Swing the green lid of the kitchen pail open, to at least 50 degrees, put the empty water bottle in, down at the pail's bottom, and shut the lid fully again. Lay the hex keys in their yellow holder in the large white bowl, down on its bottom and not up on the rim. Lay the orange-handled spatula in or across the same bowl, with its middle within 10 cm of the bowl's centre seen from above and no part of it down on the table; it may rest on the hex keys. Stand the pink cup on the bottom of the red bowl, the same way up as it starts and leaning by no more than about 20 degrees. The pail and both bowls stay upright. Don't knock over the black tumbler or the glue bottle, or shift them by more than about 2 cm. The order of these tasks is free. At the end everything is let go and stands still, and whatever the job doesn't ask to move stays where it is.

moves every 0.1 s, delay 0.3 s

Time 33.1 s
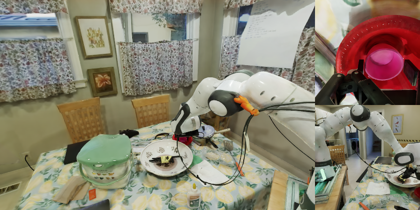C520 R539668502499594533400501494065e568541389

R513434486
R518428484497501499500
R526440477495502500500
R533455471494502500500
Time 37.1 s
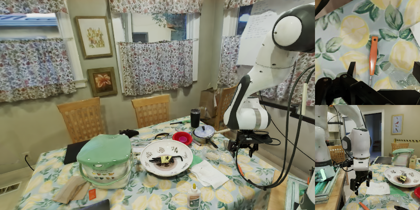C520 R609652424501600496400501504089e605492363

R508494517505501500500
R508495517505501500500
R508495517505501500500
R506496515504501500500
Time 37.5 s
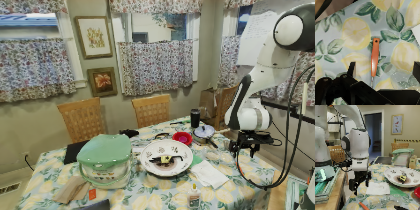C520 R609651423500600496400501505089e605491363

R504497511
R501498508
R500499505
R499500503
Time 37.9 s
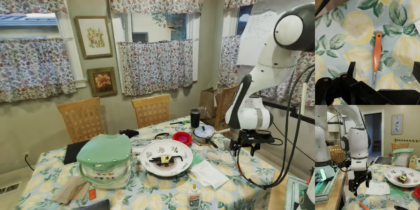C520 R611650426500600499400500506089e606491363

hold
hold
hold
R500502499
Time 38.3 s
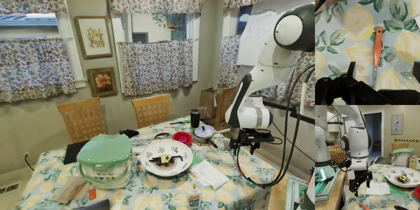C520 R611650428500600500400500506089e606491363

R500502499
R500502499
R500502499
R500502499
R500502499
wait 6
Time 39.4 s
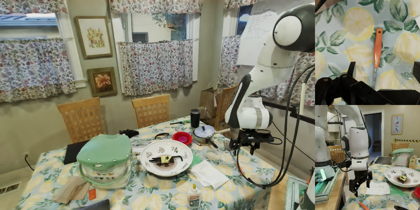C520 R611650427501600500400501506089e605491363

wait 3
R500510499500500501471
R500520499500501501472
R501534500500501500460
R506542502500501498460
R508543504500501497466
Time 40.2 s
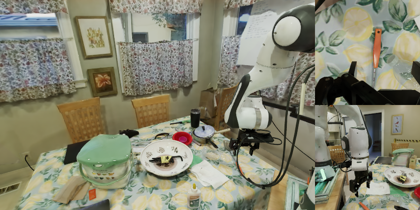C520 R610652427498600500400498506075e604493366

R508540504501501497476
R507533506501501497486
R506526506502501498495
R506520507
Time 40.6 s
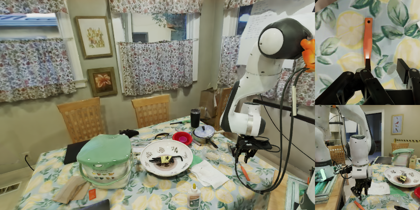C520 R610663426498600498400499508036e600499374

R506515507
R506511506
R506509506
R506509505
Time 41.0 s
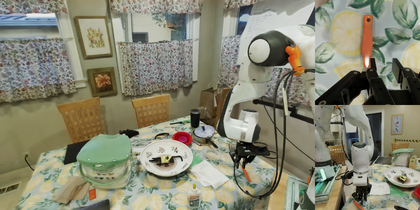C520 R610670426499600498400499509031e599505382

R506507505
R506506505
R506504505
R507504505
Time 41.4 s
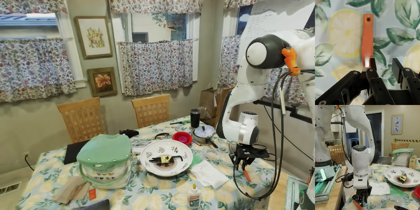C520 R610673426499600498400499509031e599507385

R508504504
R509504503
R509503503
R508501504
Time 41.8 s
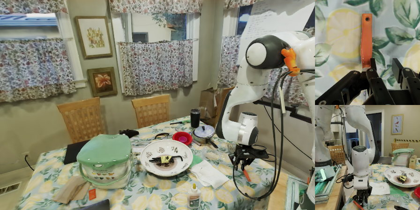C520 R609673426498600499400498509031e600508386

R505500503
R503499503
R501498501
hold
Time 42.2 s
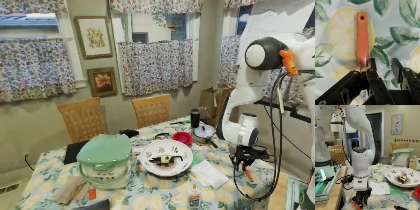C520 R611675427500600499400500509031e600509387

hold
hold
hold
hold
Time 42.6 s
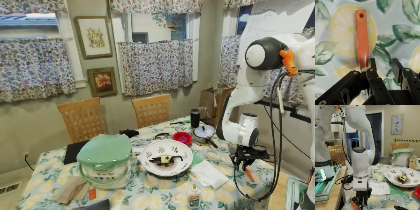C520 R611674427500600500400500509031e601508387

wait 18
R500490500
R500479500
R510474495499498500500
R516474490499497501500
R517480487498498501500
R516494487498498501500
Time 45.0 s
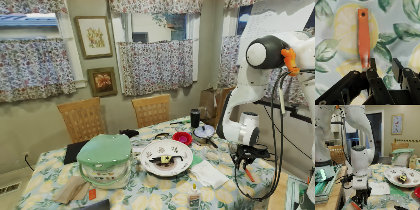C520 R613671428501600501400501507031e601506384

R512505490498497501500
R509512494498497501500
R508515497
R508515500
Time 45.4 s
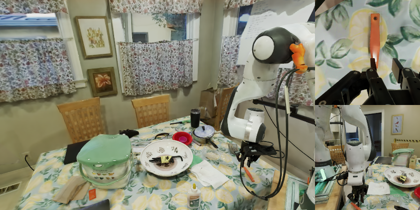C520 R617667425501600501400501506031e603502380

R506516502
R505518504
R503519506
R503518507
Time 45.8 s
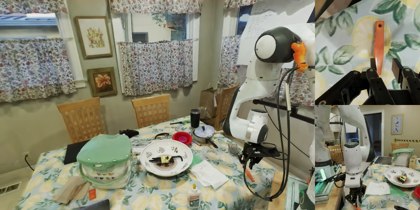C520 R618668422499600500400499504031e606503382

R504517508
R504516508
R504514508
R504512507
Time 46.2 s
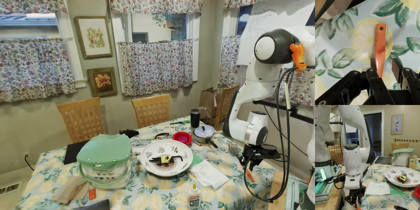C520 R618671422499600499400499504031e607504384

R503510507
R503510507
R503509507
R503509507
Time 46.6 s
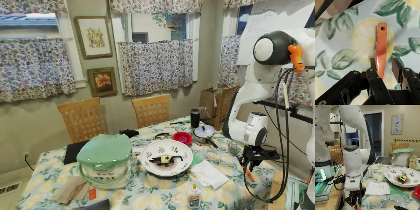C520 R618672422499600499400499504031e607505386

R503509506
R503507504
R502505502
hold
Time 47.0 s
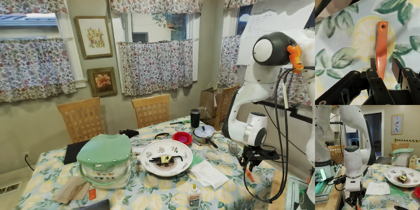C520 R619673423500600500400500504031e607506387

hold
R499497500
R499497500
R499497499
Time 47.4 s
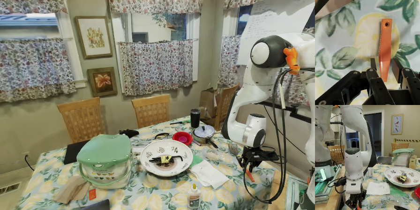C520 R619675424501600500400501504031e607508389

R499497499
R499497499
R499497499
R499497499
R499497499
R499497499
R499498499
R500498498
R500499497
R500499497
R500500498
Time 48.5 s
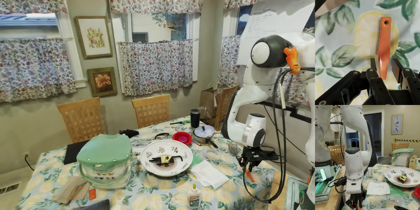C520 R619674424500600500400500504031e607508388

hold
hold
R499500500500500501469
R499500500500500501469
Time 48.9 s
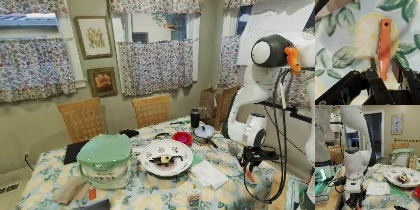C520 R619674424501600500400501504031e607508388

R499500500500500500472
R500500501500500500482
R501500501500500500482
R501500501500500500482
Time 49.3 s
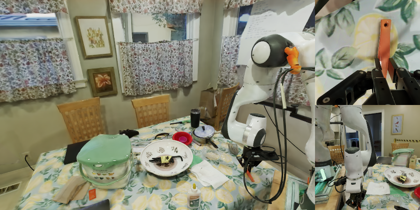C520 R619674424500600500400500504018e607507388

R501489501
R501479501
R497458500
R491441499
R478429497499500502490
R468424493499499503490
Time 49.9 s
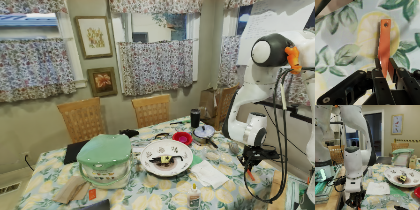C520 R621671425502600500400502503018e606504383

R457438490499499503490
R451455489499499503490
R449470490498499503490
R465483494
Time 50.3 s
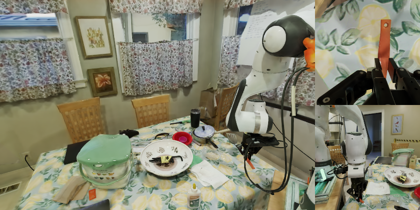C520 R616651428503600501400503499018e605493367

R468490500499500500490
R468494503499499499490
R461496506499498498490
R468496507
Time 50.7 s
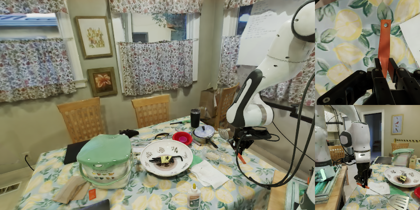C520 R601644425498600501400498496018e611488356

R464497510499499497490
R463499511499499497490
R458500512499498497490
R467502511499499496490
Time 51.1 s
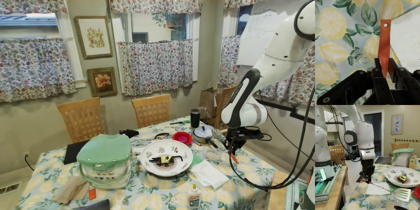C520 R592643424497600501400498493018e610488355

R465504512499499496490
R463505512499499496490
R457505513499499496490
R466506512499500496490
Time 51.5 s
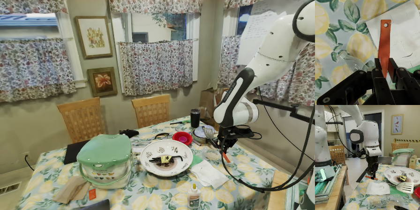C520 R579641425497600501401497488018e606488354

R463506512500500496490
R461507512500499496490
R455506512499499496490
R464506510499500496490
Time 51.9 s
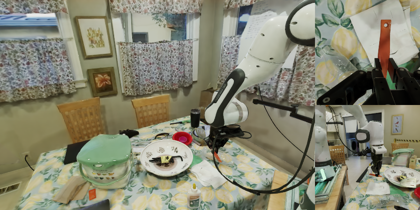C520 R568641427497600501401497485018e600490355

R462507511499500496490
R460507511499499496490
R454507512499499497490
R463507511499500497490
